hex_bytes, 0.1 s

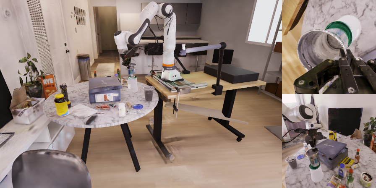R -120 379 1579, 21 92 34, -50 40 -77, 8. Camera 635, 0 39 92, 100 0 0

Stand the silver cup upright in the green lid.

7FE8057FD7FB7F77FBE9C
